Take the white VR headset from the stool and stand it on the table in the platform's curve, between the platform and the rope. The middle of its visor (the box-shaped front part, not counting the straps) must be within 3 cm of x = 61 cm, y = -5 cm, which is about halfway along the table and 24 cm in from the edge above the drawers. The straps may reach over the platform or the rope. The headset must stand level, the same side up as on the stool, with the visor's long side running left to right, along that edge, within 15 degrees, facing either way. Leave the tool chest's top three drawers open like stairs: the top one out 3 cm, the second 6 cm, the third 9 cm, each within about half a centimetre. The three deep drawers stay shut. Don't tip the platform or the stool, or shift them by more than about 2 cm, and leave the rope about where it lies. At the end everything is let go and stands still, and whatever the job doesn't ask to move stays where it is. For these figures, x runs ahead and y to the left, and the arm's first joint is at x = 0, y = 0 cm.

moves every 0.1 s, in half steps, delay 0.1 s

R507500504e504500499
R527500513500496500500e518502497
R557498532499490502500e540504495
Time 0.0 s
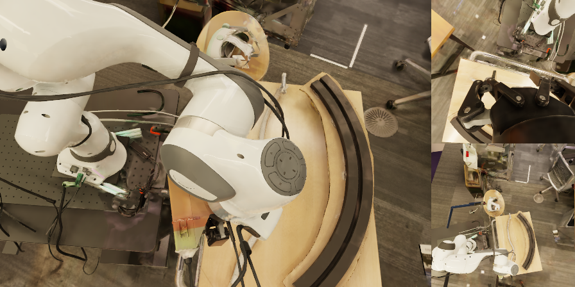C565 R490664285467594504484490598087e411565335

R595498558497484505500e567508496
R631500590498480507500e596512502
R657504622496478509500e624520513
R672508655493474510500e644530530
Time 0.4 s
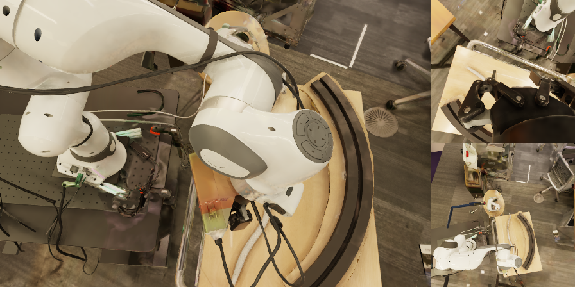C565 R502664294467595500474491596087e418565336

R679514693491468513500e654542553
R677520733489464511500e658554581
R625514673491474511500e619546570
R614520701486472510500e614556595
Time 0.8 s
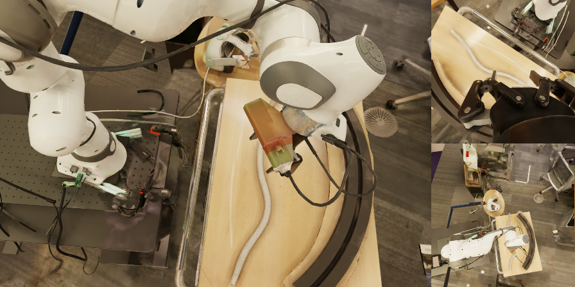C565 R527666323466593491458494590087e435569342

R601526735485468506500e604568618
R589532797483462505500e594584650
R560526730485470504500e569570622
R534536756482466503500e554582641
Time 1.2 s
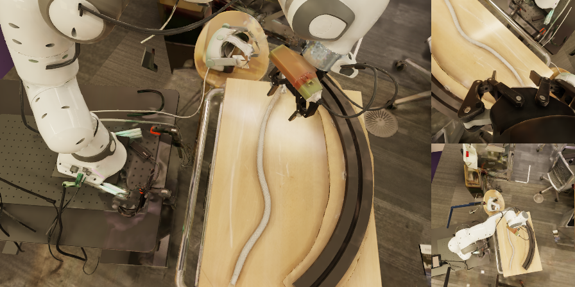C565 R541671361467592479441498581087e448577357

R506544774482464501500e534592652
R501530703485474500500e522574616
R473538738482468497500e506586631
R443546755484464496500e487594639
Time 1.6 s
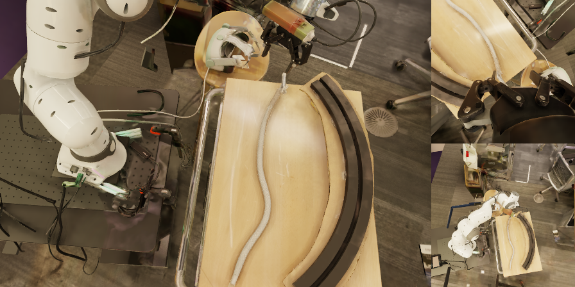C565 R541677400473590467427503568087e452587377

R453534690489474497500e488576605
R428540703486470496500e472584614
R409546702486470494500e462590610
R387548706488468493500e451592607
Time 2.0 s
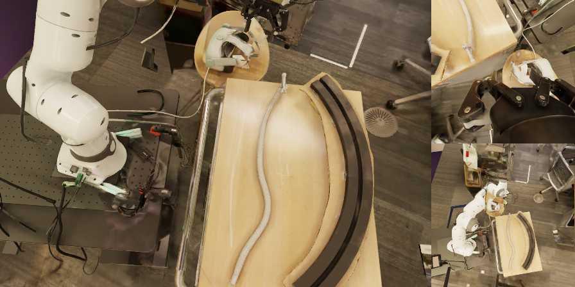C565 R530684434481589458416507553087e448597393

R381548689488468493500e446590598
R396542647488474493500e452578580
R432528592490484494500e469560552
R473512543495494497500e489540528
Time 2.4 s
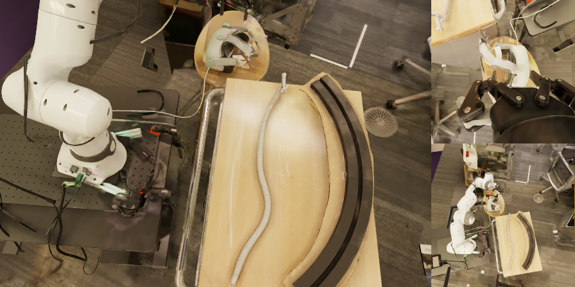C565 R511691462492587452408512537087e440607406

R499502511
R509494495
R507492494
R499494498
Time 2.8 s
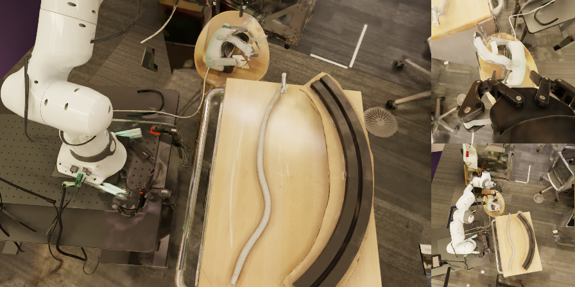C565 R510693466495587451408515535087e439611409

R496498499
hold
hold
hold
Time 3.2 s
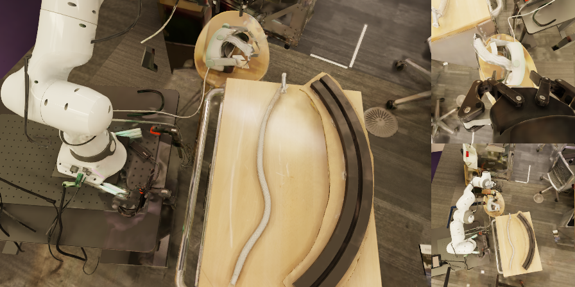C565 R509692466494587451408514536087e439611409

hold
hold
hold
hold
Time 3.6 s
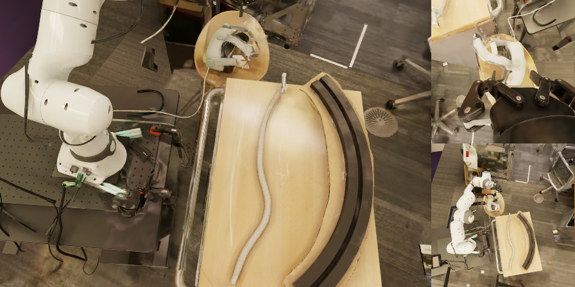C565 R509692466493587450408514536087e439612410

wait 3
R488522501501502496500
R478546502502502493500
R468570503503504489500
R457586504504506486500
R457584495504506486500
R463572486503506489500
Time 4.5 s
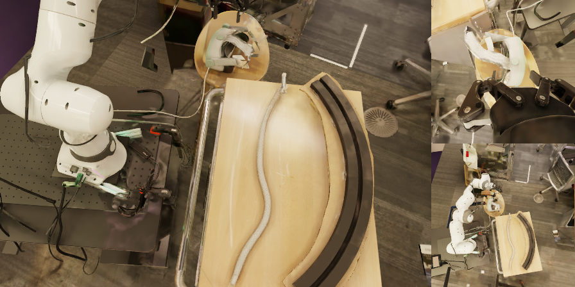C565 R507701467496587451408516536087e437612411

R472548481504506491500
R481534476504504491500
R485526477504504493500
R485522477504504493500
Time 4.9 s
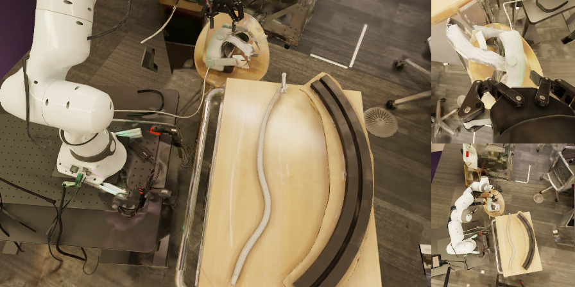C565 R504711465498587450409519537087e434611412

R486516479505504495500
R486514481505504495500
R487510483505502495500
R487510483505502495500
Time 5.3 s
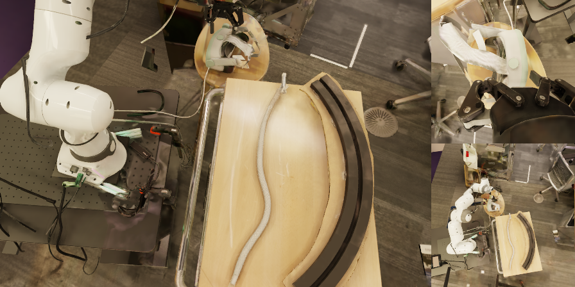C565 R504714463498587451409519537087e433611412

R487510483505502495500
R487510485503502495500
R488504487503502495500
R487500491503502495500
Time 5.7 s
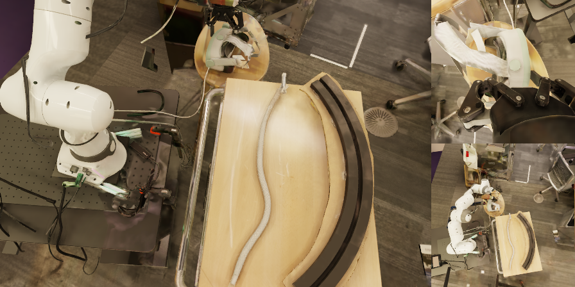C565 R504716462498587451409519538087e433610411

R488498495505502495500
R488498495505502495500
R488498495505502495500
R488496495505502495500
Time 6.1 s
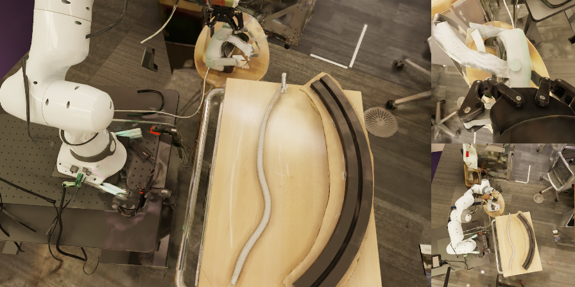C565 R504717462498587451409519538087e433610411

R487496491
R487500485
R492506479
R498510480
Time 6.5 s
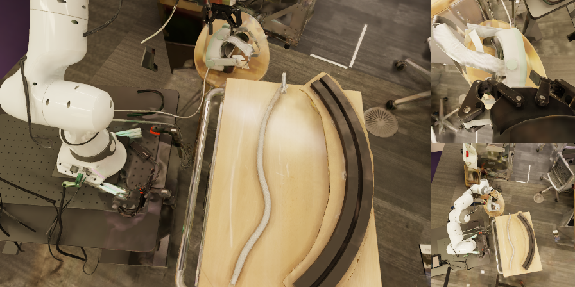C565 R503715463500589454410520539087e431607410

R503510487
R505506495
R504502501
R504500505
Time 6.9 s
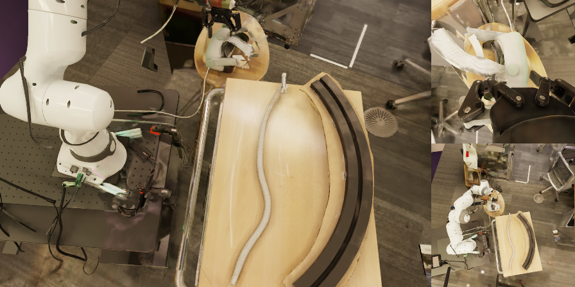C565 R502716460499588452410520539087e431606410

R504500505
R502500506
R502500506
R502500506
R502500506
R502500506
R501500504
hold
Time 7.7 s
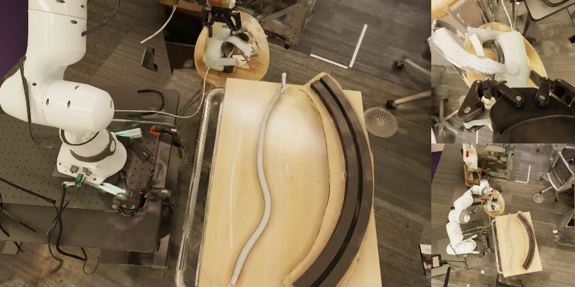C565 R503716460500588453410521539087e431606410

hold
hold
hold
hold
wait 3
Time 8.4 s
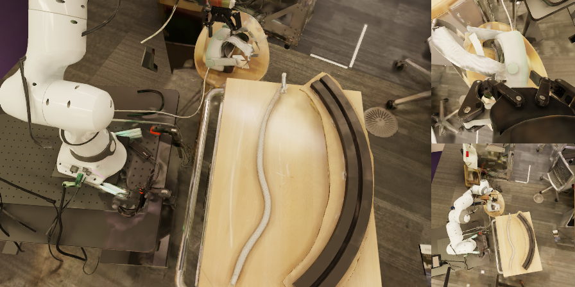C565 R503716461500588453410521539087e431606410

hold
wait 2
R507500496
R515500494
R519500493
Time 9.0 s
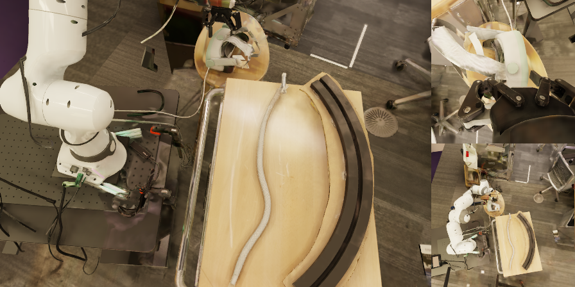C565 R503716461500588452410521539087e431607410

R520502490
R517504493502498506500
R513504494503496512500
R509508495505496517500
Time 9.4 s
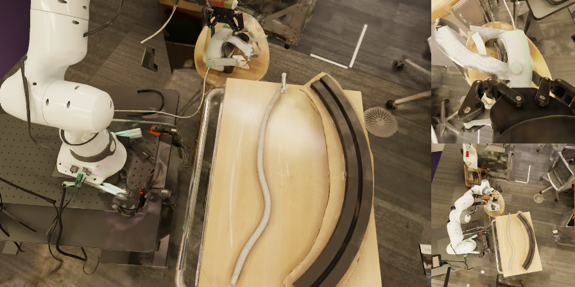C565 R505716460499588452411521540087e432607410

R509514493508496521500
R504522493510498522500
R502530491511498524500
R499534490510498522500
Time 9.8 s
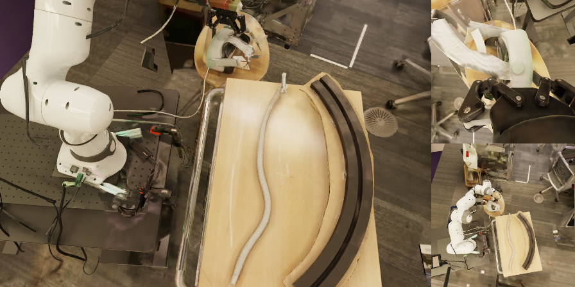C565 R506718459493589454409513540087e435608409

R497538490510498520500
R498532492508496514500
R497526497507496510500
R496516501506496507500
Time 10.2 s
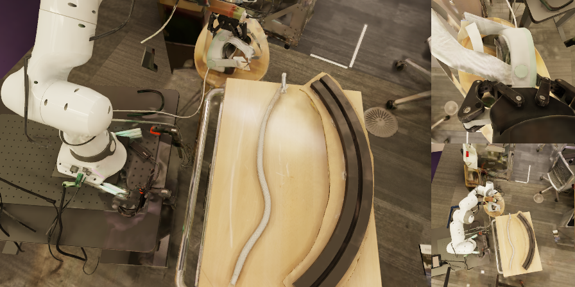C565 R506722457487589456409506540087e439610409

R497512505505498505500
R498508507505498505460
R498506507507498504460
R500506506507498504460
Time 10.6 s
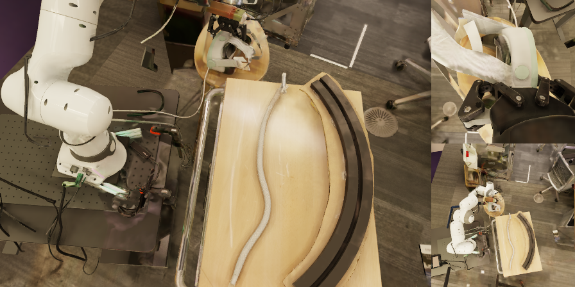C565 R505723456486589456408505540086e439610409

R500506506507498504460
R500506506507498504460
R498506507505498503490
R498506507505498503490
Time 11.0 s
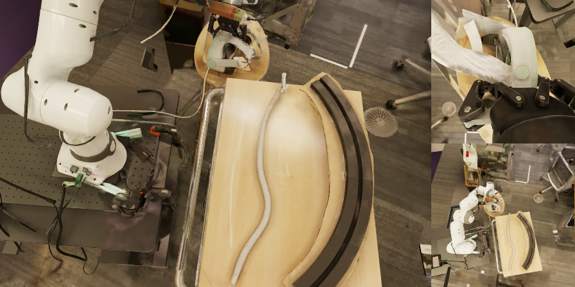C565 R505723456485589457408504540086e439610409

R498506507505498503490
R498506507
R498498507
R498490507
R500468506
R502446506
R505418503
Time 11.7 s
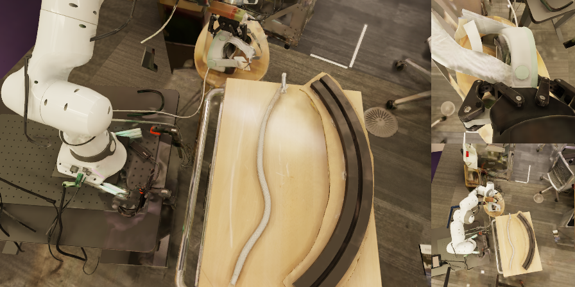C565 R506722457485589457408503539086e439610408

R508390498
R504400493
R499420490
R496446487
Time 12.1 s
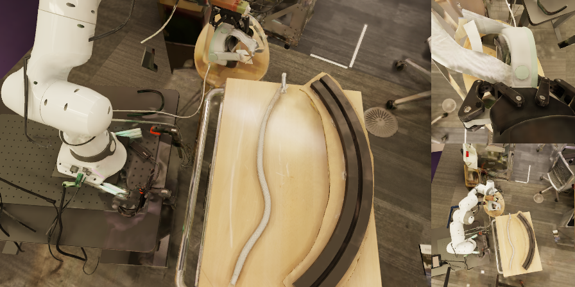C565 R507714459485590460408502539086e439608407

R496464485
R495470483
R498472486
R499476490
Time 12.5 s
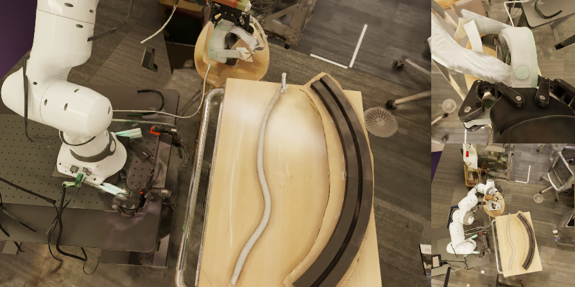C565 R507711458484590459408502539086e439606406

R498482492
R496492495
R495500495
R495506497
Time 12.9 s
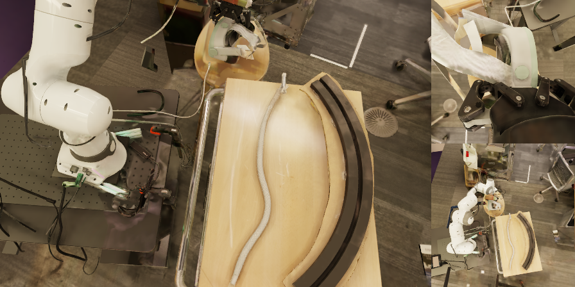C565 R507708457484590459408502539086e439604406

R498506499
R500504500
hold
R505502503
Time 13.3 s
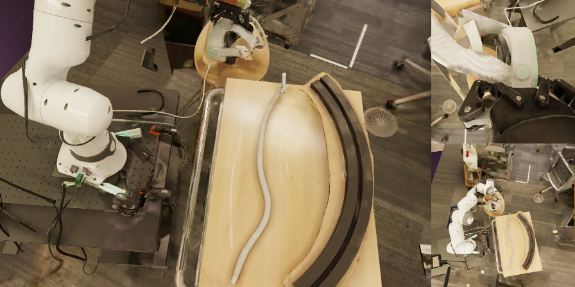C565 R506708457484589458408502539086e438604406

R505502503
R503502503
R503502503
R503502503
R510484499502504499490
R515468494502510499490
R527440484502518499490
R533416476500526500490
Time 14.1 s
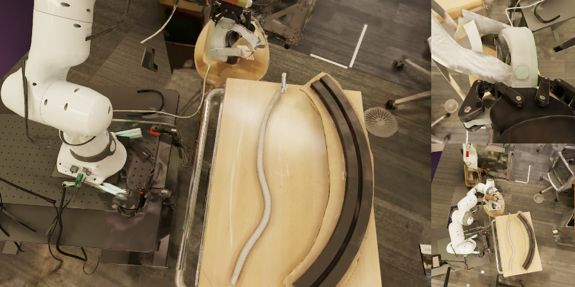C565 R508707456485590458408503540086e438603405

R542392463501540502490
R553378458501550504490
R557386453502556506490
R561398452502560506490
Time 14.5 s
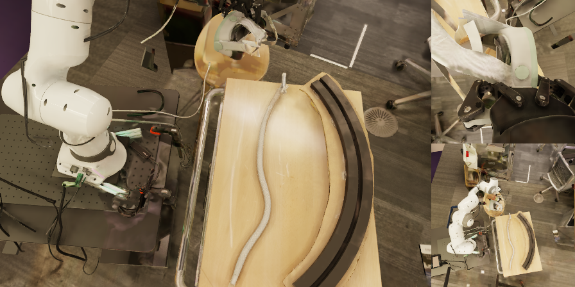C565 R516692449480590461417505555086e441600401

R557422453502560506490
R554442454502558506490
R532466474502542506490
R527474470500542506490
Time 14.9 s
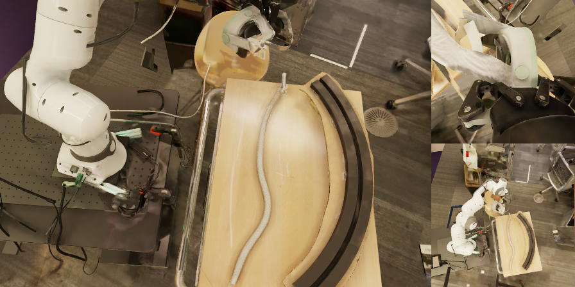C565 R526680439470590470435504576086e448599395

R523474462499546504490
R515478471499538504490
R515476458502540506490
R512474447502544506490
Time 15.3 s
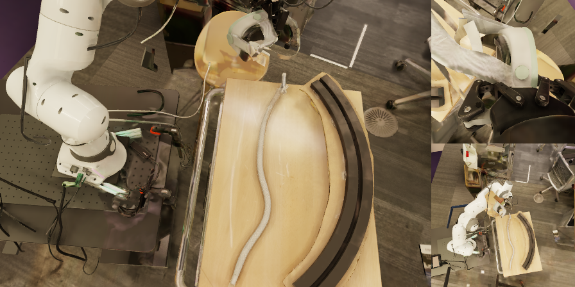C565 R531677432465591476451505587086e451598392

R506478455502538506490
R501478444504540507490
R497480438504544507490
R493482446504540507490
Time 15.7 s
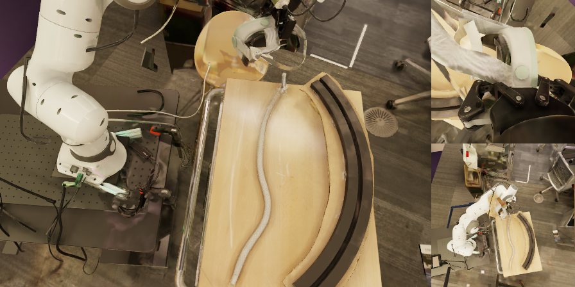C565 R535674422462591481467505594086e453596388

R493484440506542507490
R495486437505544505490
R497488445505540503490
R500490442507542502490
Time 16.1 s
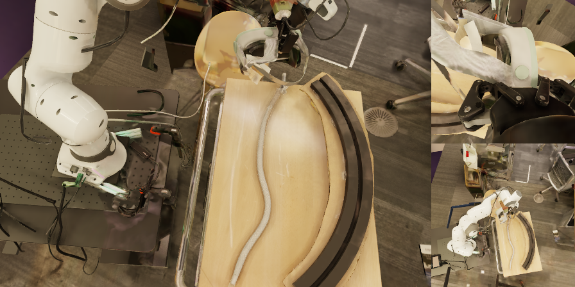C565 R536672409457590489486506599086e453591383

R504490439506544500490
R503490445506542500490
R507490442506544500490
R508490440506544500490
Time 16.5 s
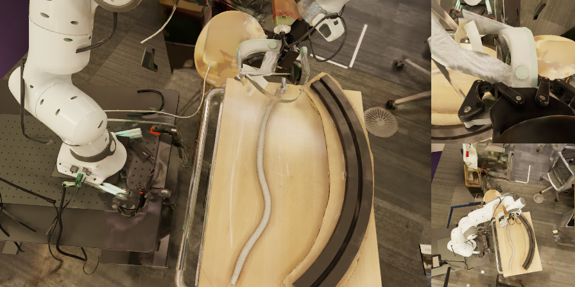C565 R537671396456590497504506600086e452587378

R510492447506542498490
R513492442506544498490
R515492442506544498490
R517490448506542498490
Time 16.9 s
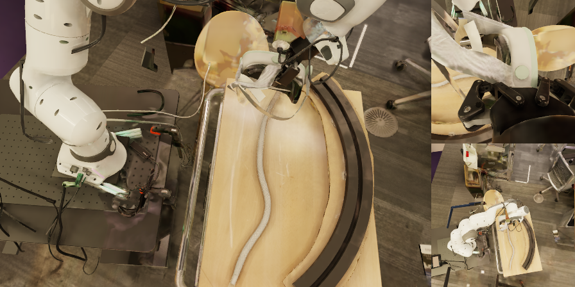C565 R538671384456590505523506597086e452585373

R520490445506542498490
R523490442505546496490
R523492448505542496490
R524492444505544496490
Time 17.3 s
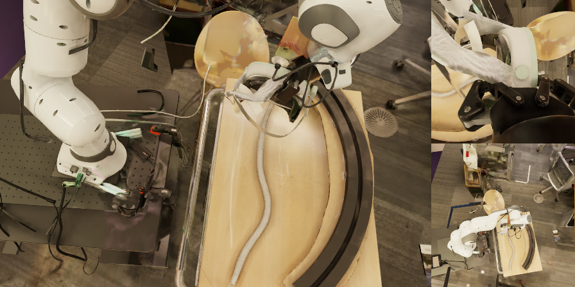C565 R540671371458590514542506591086e452583368

R525492441505544496490
R525490449505542496490
R529490446505544496490
R531490441505546496490
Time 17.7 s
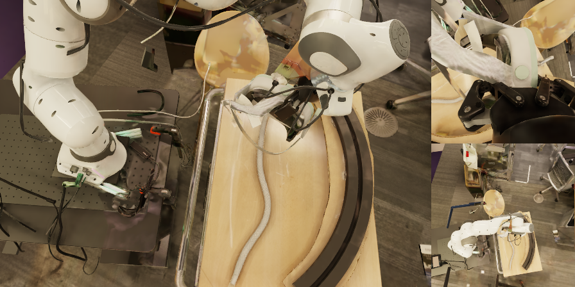C565 R541672359462590522559505581086e453582364

R533490453505540496490
R535490447503544497490
R538492442503548497490
R538492456503540497490
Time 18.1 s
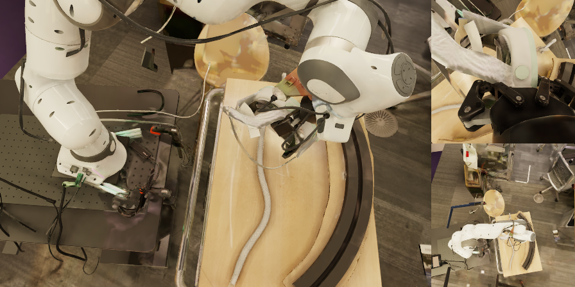C565 R543673348467590530573505568086e454582361

R540494449503544497490
R544496442501548496490
R543496459499538496490
R543498453499542498490
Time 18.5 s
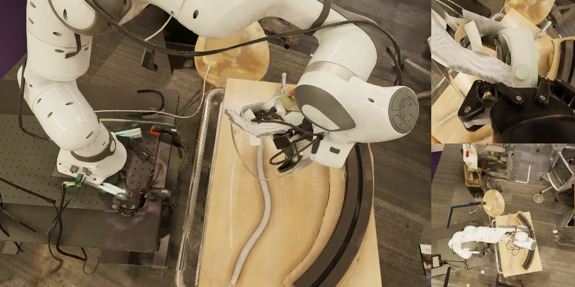C565 R545673338474590536586504551086e455582357

R548498449499546498490
R554502441499554498490
R556504432499558498490
R555514431499560498490
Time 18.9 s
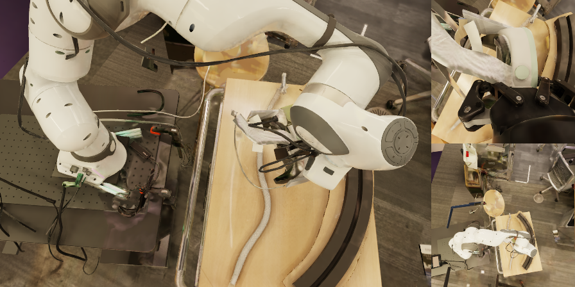C565 R548673328483590541595504531086e456582355

R557522430499560498490
R553546444499550498490
R549562459499540498490
R544568471499530498490
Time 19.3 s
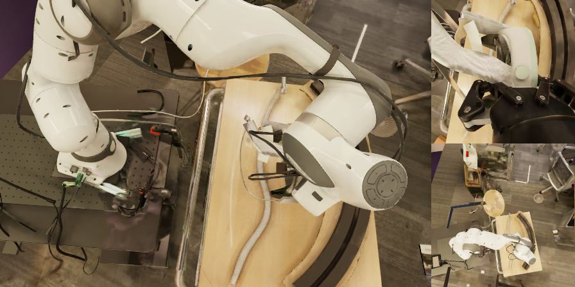C565 R552678317495590544600503504086e459584353

R541558484499522498490
R540548495499514498490
R538538502499510498490
R537530504501506498490
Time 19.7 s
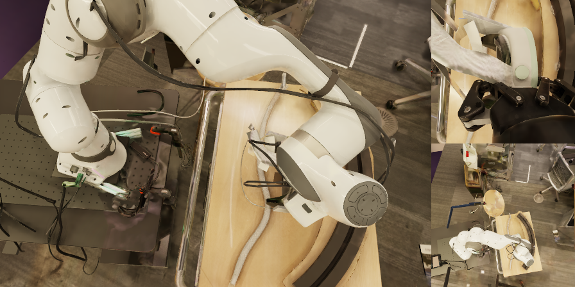C565 R553687314498590543600504495086e463587353

R535526505501506498490
R535520505501504496490
R534518503503504495490
R535516505503504495490
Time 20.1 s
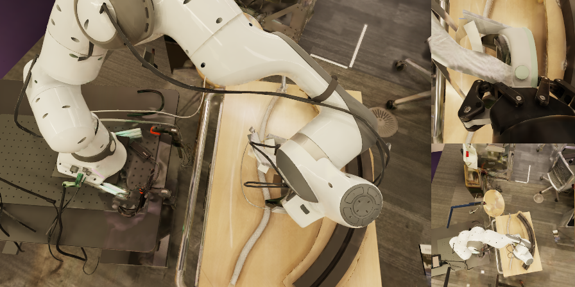C565 R553692314498590543600505494086e464589354

R532516503503502495490
R532516503
R532514503
R532514503
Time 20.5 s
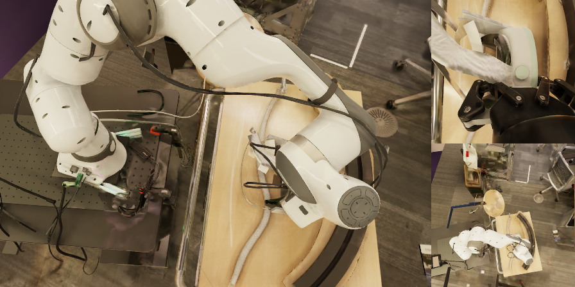C565 R553693314499590543600505493086e465590354

R532514503501500496514
R532514503
R532514503
R527512501
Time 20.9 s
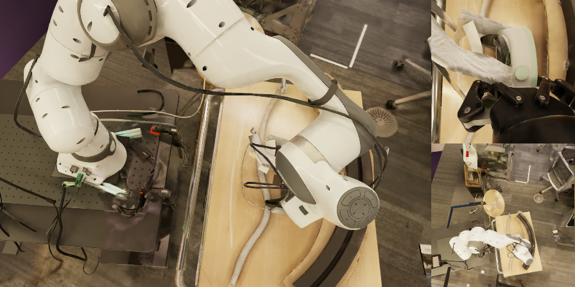C565 R554694314499590544600504492087e465590354

R522510496
R515508496
R509506495
R503504497
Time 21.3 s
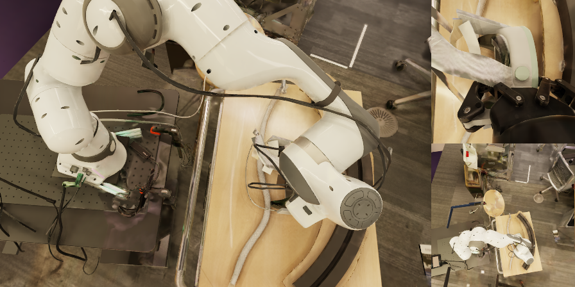C565 R557695315501590544600503492087e467591353

hold
hold
R496498501
R496498501
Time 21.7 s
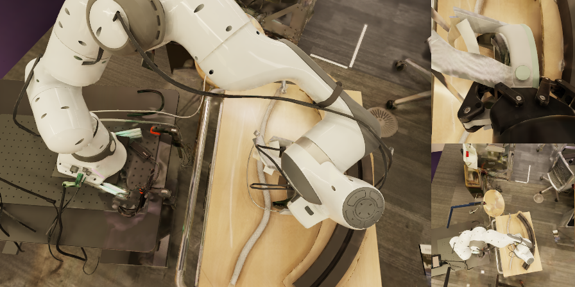C565 R558695314500590543600503493087e467592354

R496498501
R496498501
R496498501
R496498501
R496498501
R496498501
R496498501
R496498501
R496498501
R496498501
R496498501
R496488495
R495476491
R495460483
R496446478
R495430476
R494418472
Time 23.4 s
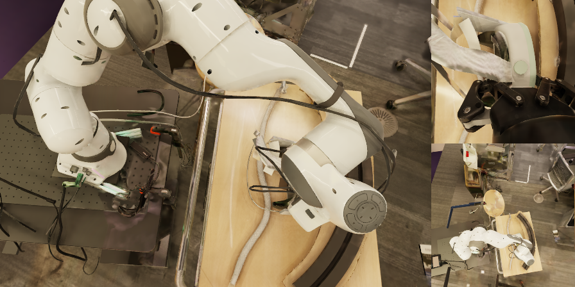C565 R558692311502590543600502492087e467591353

R476404490509500502500
R458394507516502504500
R435380528524504504500
R418370542531504506500
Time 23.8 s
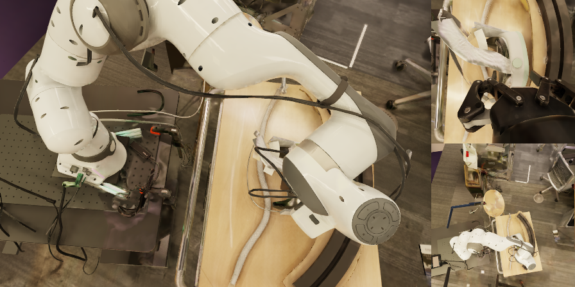C565 R556680308502589546600501493087e463587350

R399368555537506506500
R387372565543506507500
R388394567544508508485
R392416566544508508485
